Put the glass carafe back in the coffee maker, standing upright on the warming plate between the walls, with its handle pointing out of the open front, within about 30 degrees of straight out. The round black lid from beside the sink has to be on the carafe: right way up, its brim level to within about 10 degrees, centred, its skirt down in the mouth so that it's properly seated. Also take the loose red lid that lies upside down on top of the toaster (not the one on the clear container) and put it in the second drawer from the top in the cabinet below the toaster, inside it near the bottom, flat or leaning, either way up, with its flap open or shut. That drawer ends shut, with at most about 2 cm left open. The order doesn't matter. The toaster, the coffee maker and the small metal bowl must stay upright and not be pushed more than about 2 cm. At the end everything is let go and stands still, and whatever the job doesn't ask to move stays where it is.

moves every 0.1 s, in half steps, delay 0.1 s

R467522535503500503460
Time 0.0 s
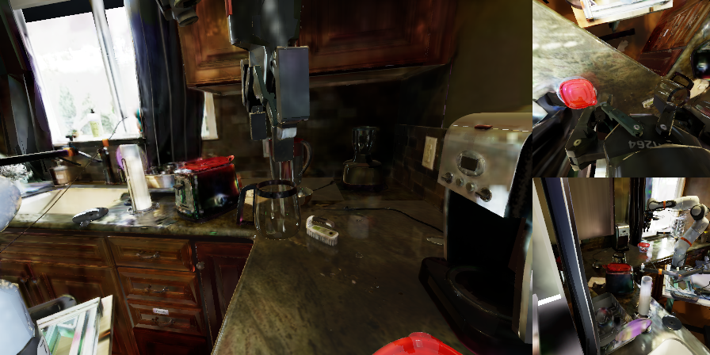C516 R501513319498599517470483594088e383446291

R431542571506498508460
R404558607510498510460
R392560627512500508470
R389556634515500506480
R391552635514502504490
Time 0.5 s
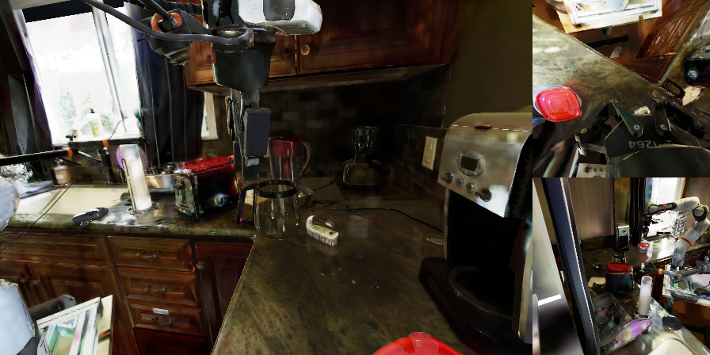C516 R489522334491598519468479592051e380447290

R394550633514502504500
R397550633515502506500
R399550633515502506500
R402550633515500506500
R404552629513500507500
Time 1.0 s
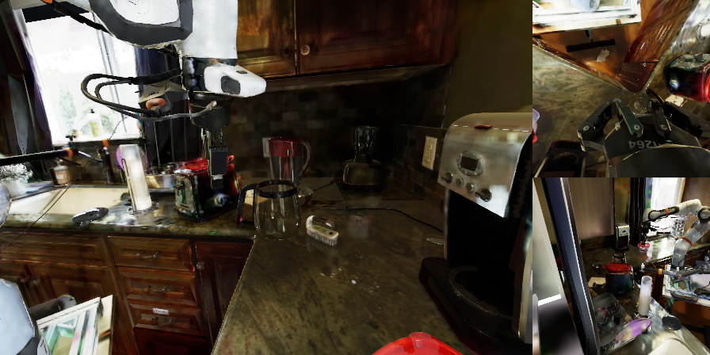C516 R470532360486595526468470590045e376449287

R403554625513500507500
R409562613512500508500
R411570603513500510500
R417582588513498513500
R419590578513496513500
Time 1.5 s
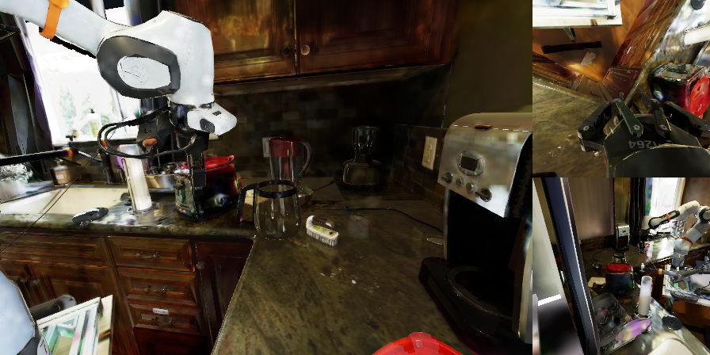C516 R452543383480592534466461586045e378448286

R422600566513494513500
R424606559516490513500
R422616550517486515500
R423624545518484516500
R425636538521486519500
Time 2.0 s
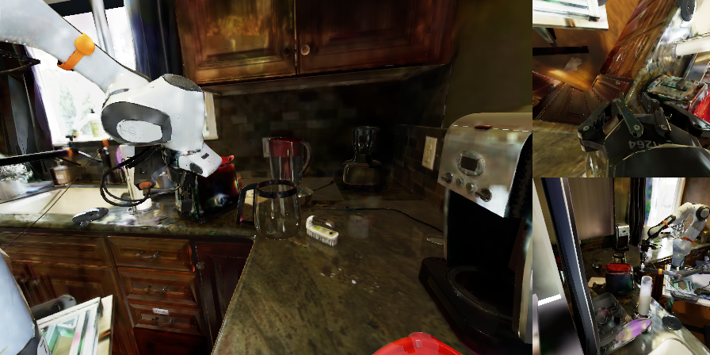C516 R435562395470586541466450580045e389445292

R428646532524488520500
R432656527523490522500
R435662525523492522500
R439670526523494522500
R438674535526496523500
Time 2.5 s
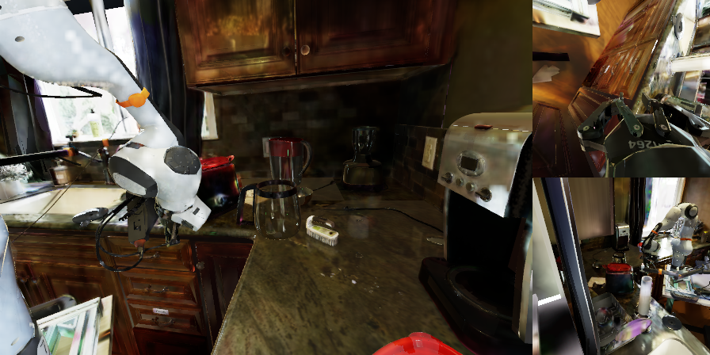C516 R418586399454573551470433568045e405445314

R444680545530496522500
R448690550532498520500
R453694553535496521500
R459694554538496521500
R460690556540496521500
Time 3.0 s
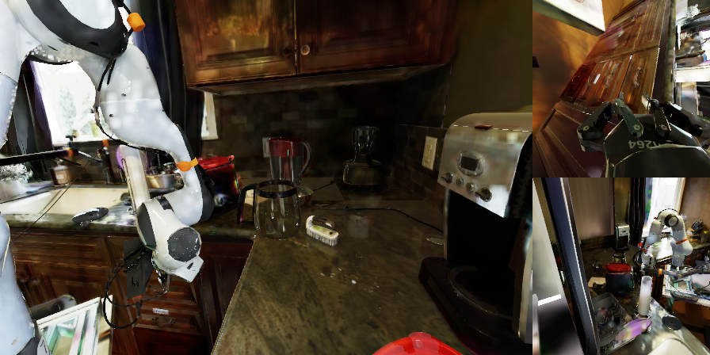C516 R403614405442553562480417552045e423463350

R459682557542494523500
R454680555543492524500
R452676555547490526500
R445676550548488531500
R440678544551486534500
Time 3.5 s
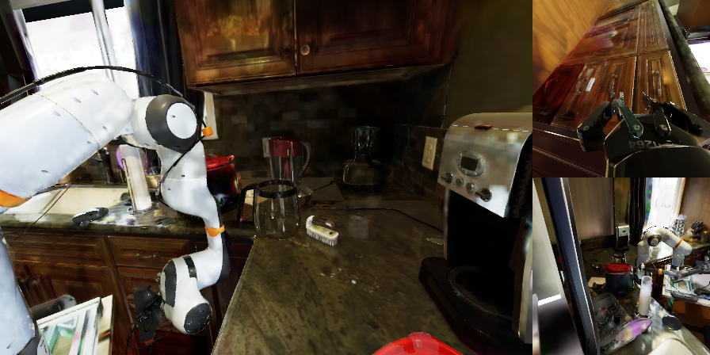C516 R394643413433528569491405529045e439504372

R458634531539490525500
R477588519525494515500
R493542513515496509500
R504508515511496504500
R510490515507498502500
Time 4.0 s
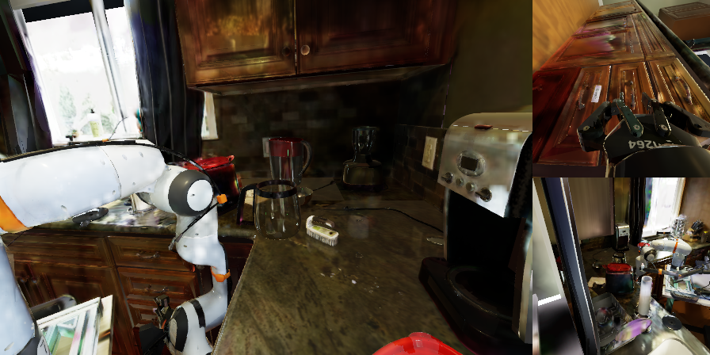C516 R386664415428508568502401514045e442538373

R510488512507498502500
R505490506
R502494499
R499498496
R497500497
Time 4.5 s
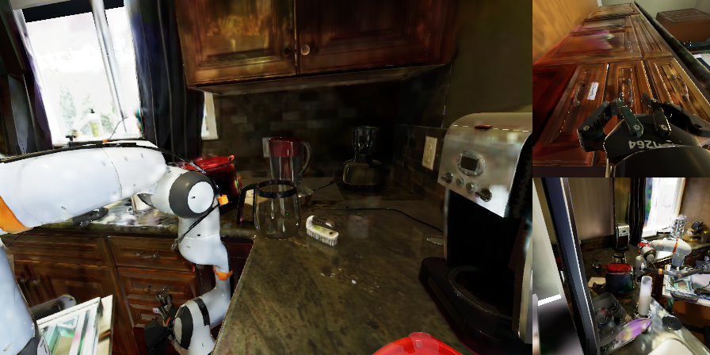C516 R388662417427505568502400510045e443539372

R497500497
R497500497
R497500497
hold
hold
hold
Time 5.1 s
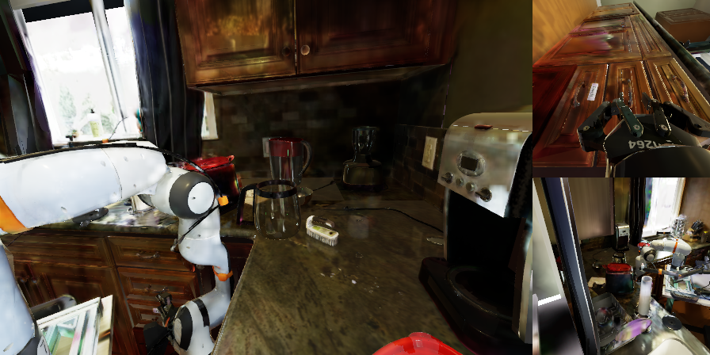C516 R387662417427505568502401510045e443539372

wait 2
R485504517
R469506535
R471508534
R469516541
R472526541496500495500
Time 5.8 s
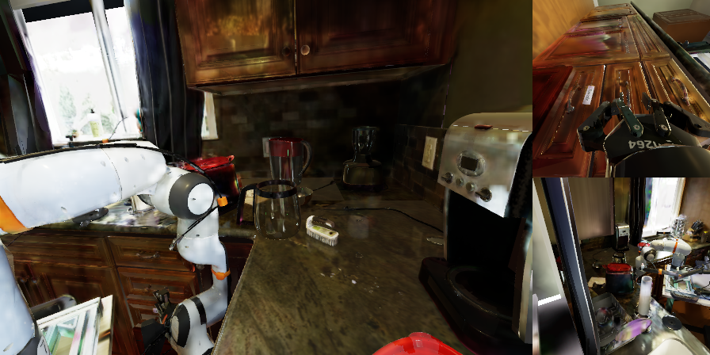C516 R384661420426503568504400509045e442539373

R473530543496502495500
R478530533495500494500
R480528529495500494500
R483528527495500494500
R484526528496502495500
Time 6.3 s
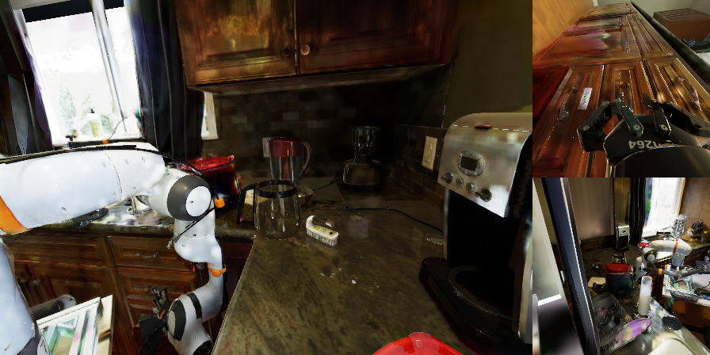C516 R379661425426503567505401509045e440540374

R486526527496502495500
R485528525496502495500
R485528525496502495500
R485528525496500495500
R488526520495500494500e470510514
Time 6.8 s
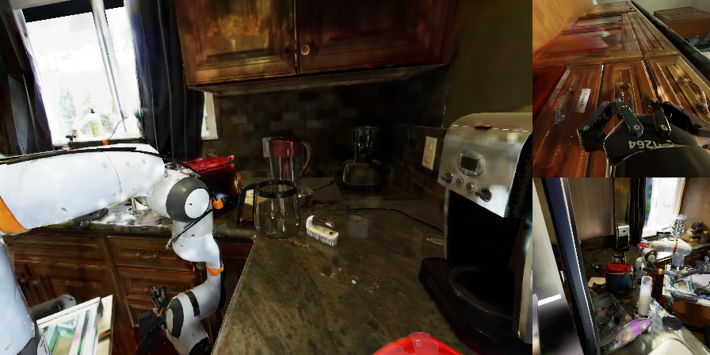C516 R377662427427502568505401509045e439541374

R493526516495500494500e472508513
R494524512497500493500
R498524510497500493500
R502524509498500494500
R503524507498500494500
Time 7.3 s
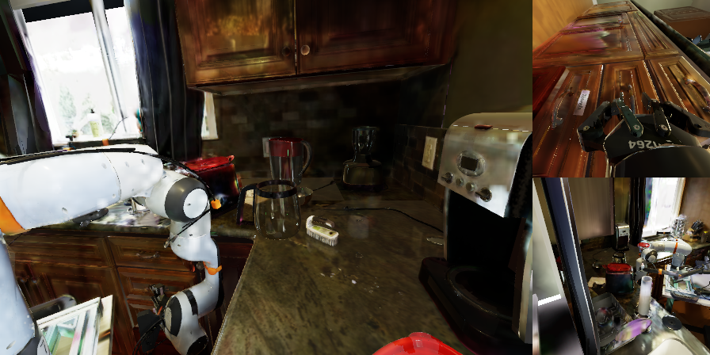C516 R375662429427503568505401509045e437542375

R501520504
R500514503
R498508501
hold
hold
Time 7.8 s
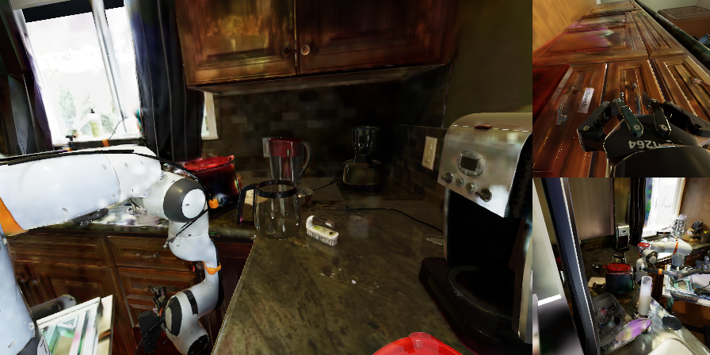C516 R376665430427505568502401510045e435542376

hold
R502498499498502501460
R500498500498502501460
R500498500500502500460
R500498500500500500468
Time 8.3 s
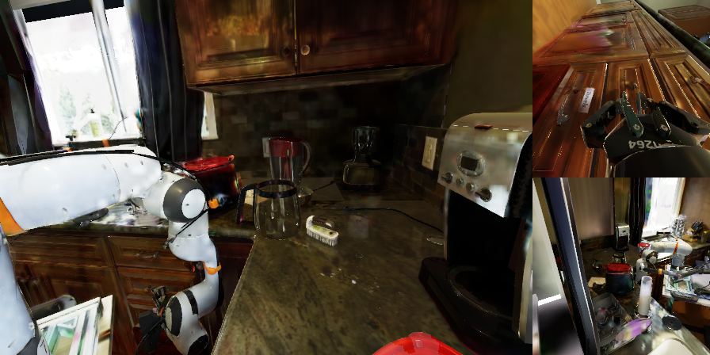C516 R376665430427504568503401510027e435542376

R500508497497500497478
R499518496495498494487
R499520496495498494489
R499520496495498494489
R499520496495498494489
R499520496495498494490
R499520496495498494490
R499520496495498494490
R499520496495498494490
R499520496495498494490
R499520496495498494490
R499520496495498494490
R499520496495498494490
R499520496495498494490
R499520496495498494490
R499520496495498494490
R499520496495498494490
R489516468495498494490
R481514438493498495490
R476512426492498496490
R471512400492498496490
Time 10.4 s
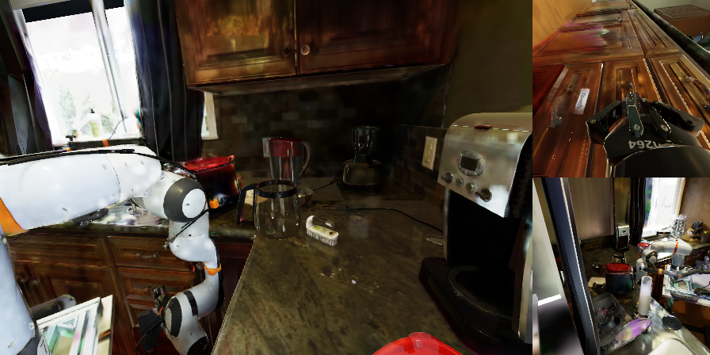C516 R376663430427502569506401509011e436542376

R464512380492498496490
R464510383492496496490
R462510374493494495490
R461508369495494497490
R464506383496492495490
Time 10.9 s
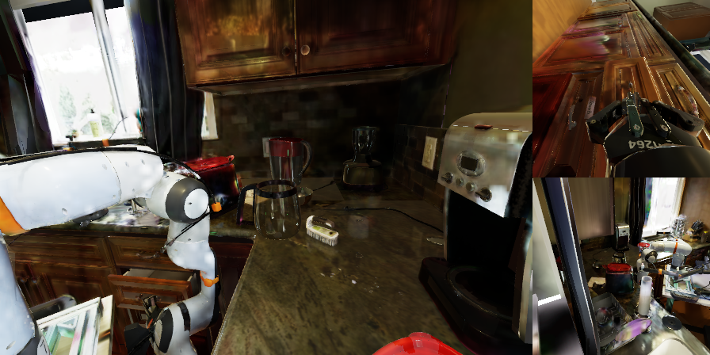C516 R374663417429503570506401510011e438542375

R466506378496492495490
R466504376499492496490
R469504386500492497490
R470502380502492496490
R472502383502494496490
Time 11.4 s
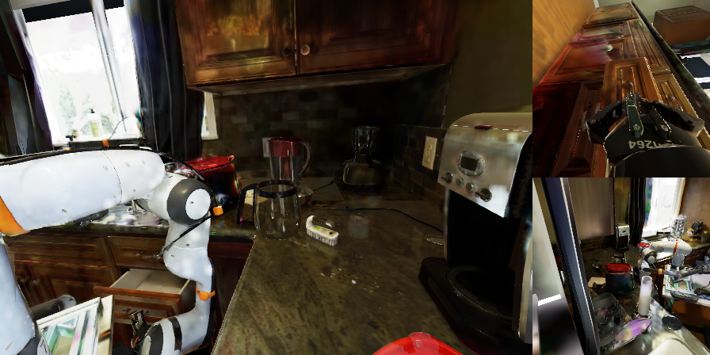C516 R371663401429505570505401512011e440543373

R475502389502494496490
R478500412502494496490
R481500423503494497490
R484500433503494497490
R485500437503496497490
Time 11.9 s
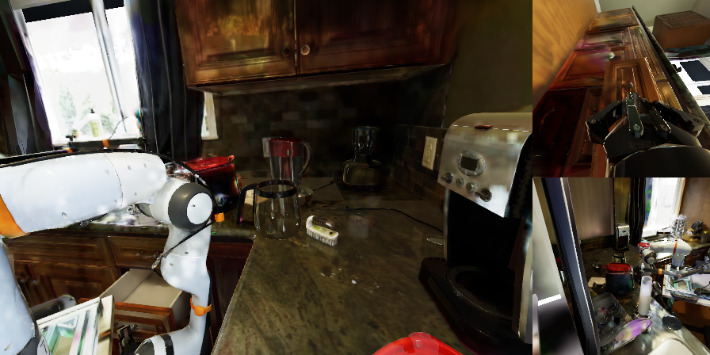C516 R369663388428505569504401512011e441546372

R486500442
R487498443
R487498446
R488498448
R490498449
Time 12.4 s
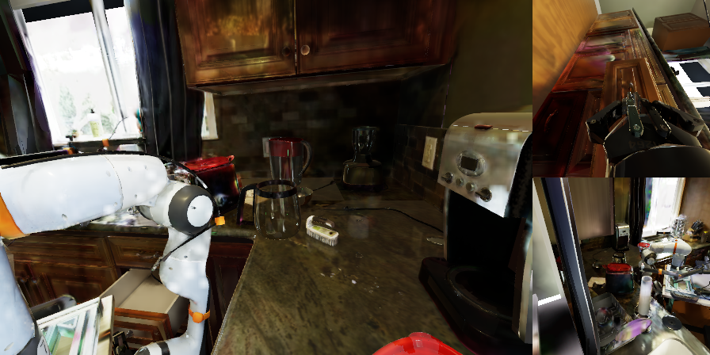C516 R368663383428505569504401512011e441547371

R490498449
R490498456
R493498462
R494498467
R493498469
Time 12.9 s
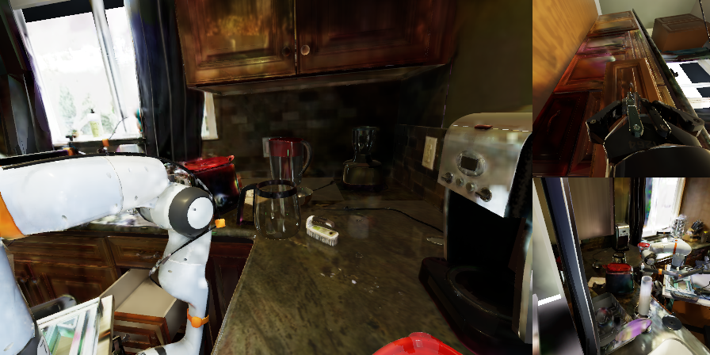C516 R367663380428505569504401512011e442548370

R493498472
R493498472
R494498471
R494498471
R492498465
R491498461
R491498454
R489498452
R490498456
R491498461
R494498467
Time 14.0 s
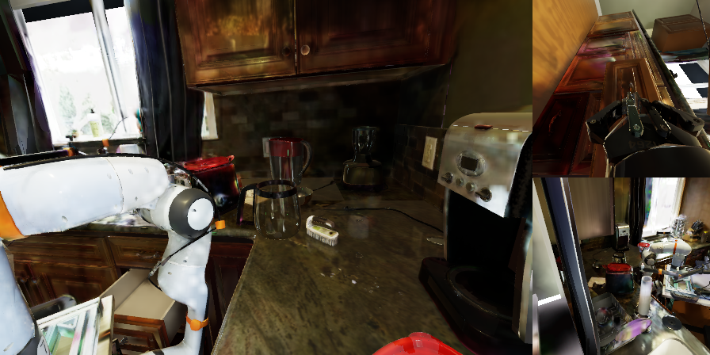C516 R367663378428505569504401512011e442549370

R493498469
R493498472
R493498472
R493498472
R493498472
R493498472503496497519
R493498472503496497519
R493498472503496497519
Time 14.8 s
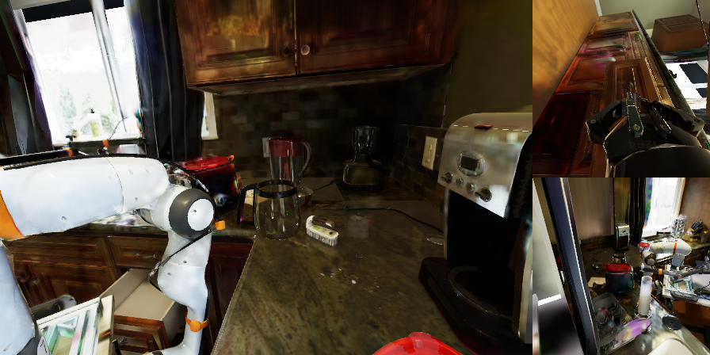C516 R367663377428506569503401512016e442549370

R495490484504498499509
R496486498
R499486508
R502486512
R502488512
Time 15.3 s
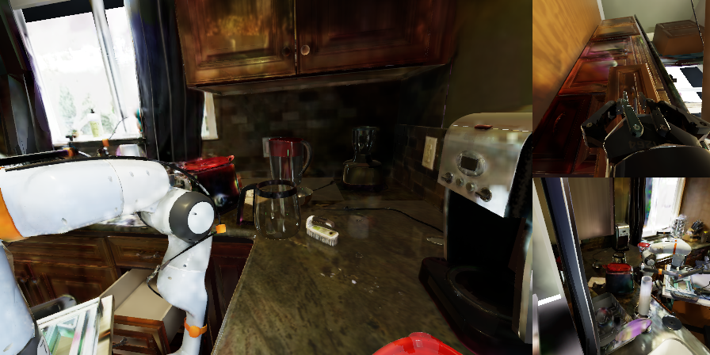C516 R366664373426506567502401511030e442551369

R500490510
R499490508
R499492506
R521506504509486495500
R541520503521474491500
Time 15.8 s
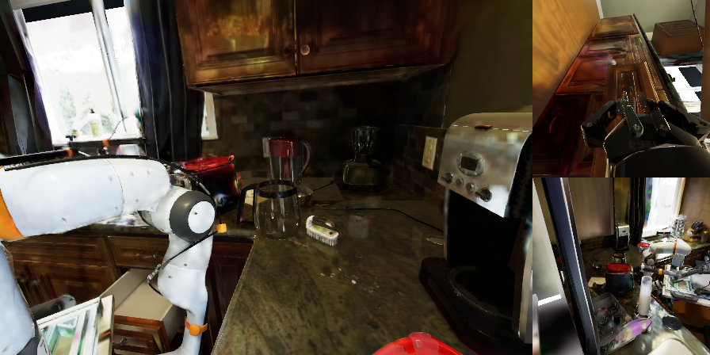C516 R366663374427505568502400510030e443550369

R554524503520464486500
R558524502515462483500
R557520487499458480500e478454530
R555516476487456477500e471436537
R559514465470456473500
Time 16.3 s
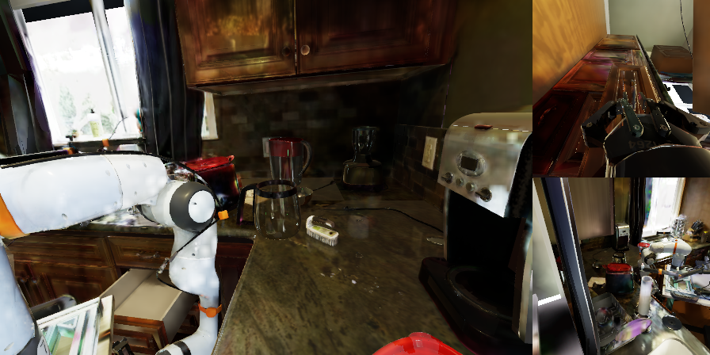C516 R376664374416506553492400500030e442545371

R567510461458456467500
R558498463453460464500
R549486468451464462500
R539470476457470463500
R535460479461476465500
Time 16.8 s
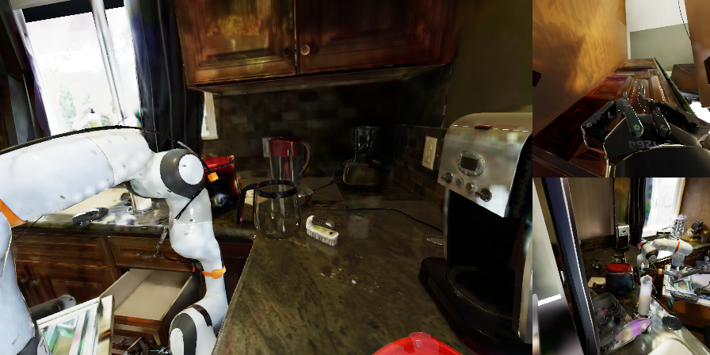C516 R387666368410533528471406517030e434529378

R534438491471484467500e429366517
R536422499479490468500e439356501
R537396514488496466500
R540374524492500465500
R541358534497502464500
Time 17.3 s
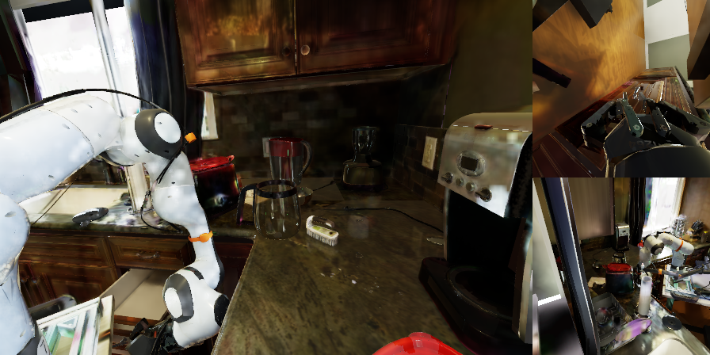C516 R393656367416553513451416524030e422506380

R537348542498502463500
R535344546499502464500
R532342549499504464500
R532342552502506465500
R530344556504510466500e466328309
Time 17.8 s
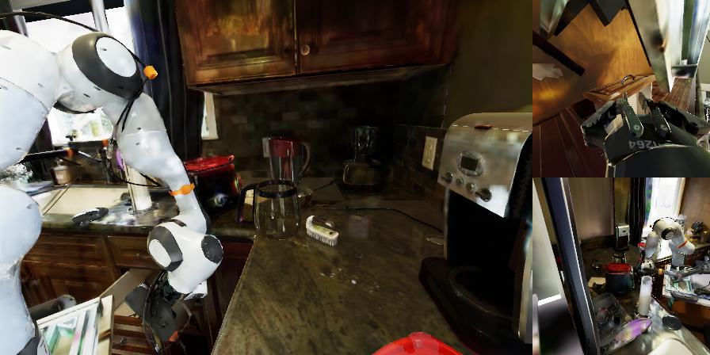C516 R402632374430571512433430523030e411473366

R528342557503516469500
R529342559503522472500
R540342555501526473500
R544342552498528476500
R548344553498526476500
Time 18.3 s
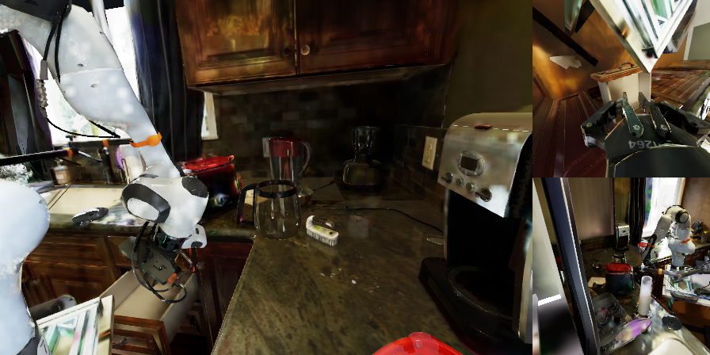C516 R410607382447584513421446528030e408450334

R552344558497526474500
R550346565499528473500
R548350569497528471500
R536352573496530473500
R531354576494530474500
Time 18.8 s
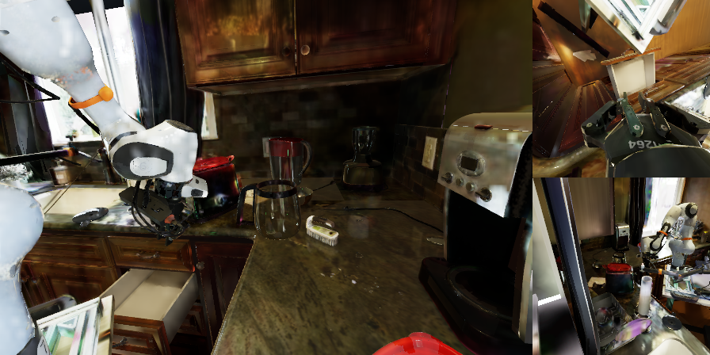C516 R420581392466593516416463539030e408444301

R527354581491532476500
R527354584491532476500
R527352587490534478500
R525350588490534478500
R523350595488534476500
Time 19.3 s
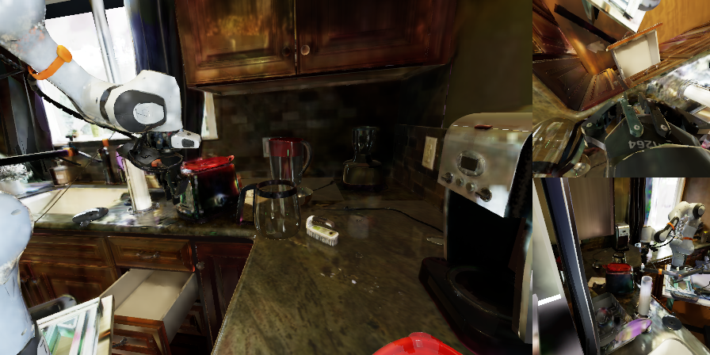C516 R426555406486597518419479555030e400444290

R522350600487532477500
R522366606486530480500
R522384613486526483500
R530418620484522487500
R535442626484518490500
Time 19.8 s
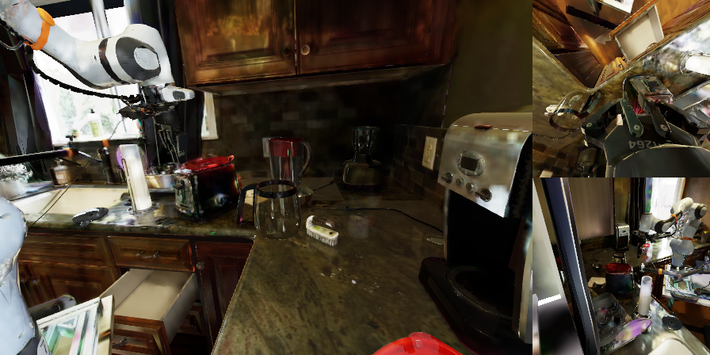C516 R430529420505599515427493568030e397444296

R545474631486514496500
R550496637487510500500
R560514647490510503500
R568524656489508506500
R548520623492506506500
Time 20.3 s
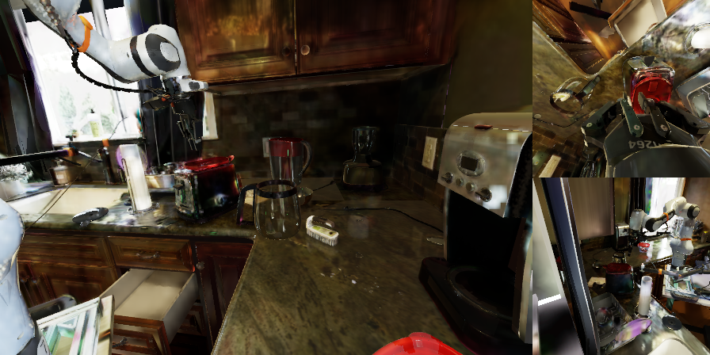C516 R440524439510599511431499572030e402444315

R527514587492504506500
R504506553494502505500
R492496532495500504500
R488490523
R488492520
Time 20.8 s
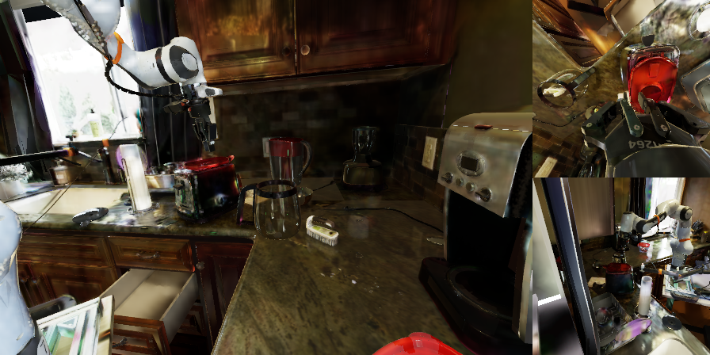C516 R446527450509599508433500574030e407447329

R488496520
R490500519
R493502513
R498502507
hold
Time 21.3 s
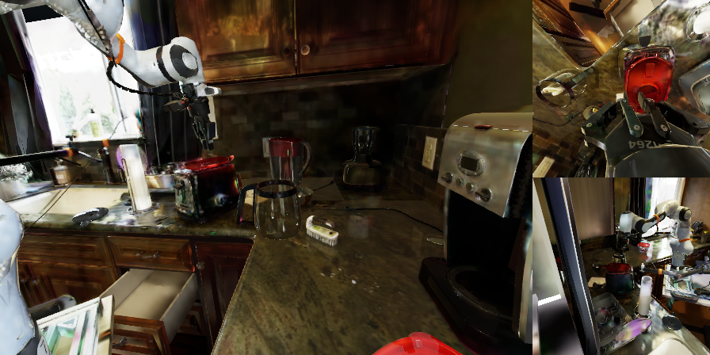C516 R445527452509599507432501573030e408448332

hold
R497498497
R496498498
R496498495
R497498497
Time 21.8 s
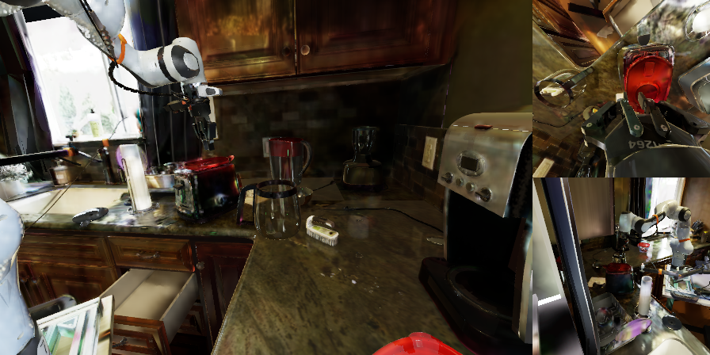C516 R445527453508599507432500574030e408448332

R499498496
R499498496
R499498496
R499498496
R499498496
R499500496
R499500496
R499502496
R499502496
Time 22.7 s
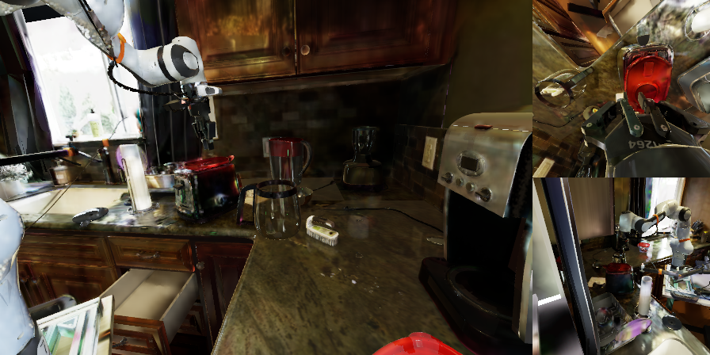C516 R445526452508599507433500574030e408448332

R499502496
R514526504500496500500
R526546513500492500500
R528548516500490500500
R527554524503488500500
R524554527503488500500
R520552528504490499500
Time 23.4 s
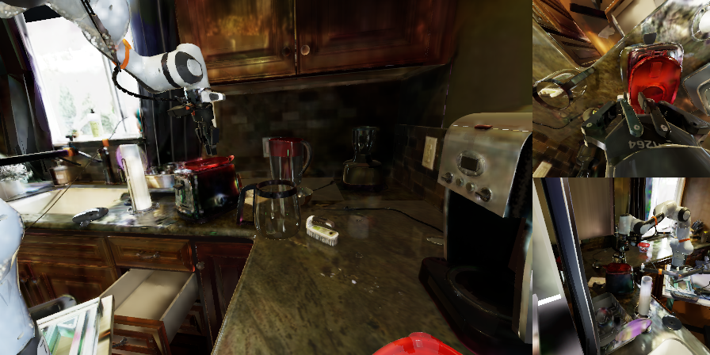C516 R447532452507600506431501573030e409449333

R519542526504490499500
R513536523504492499500
R512530521503492500500
R511528520503494500500
R511528520504494499500
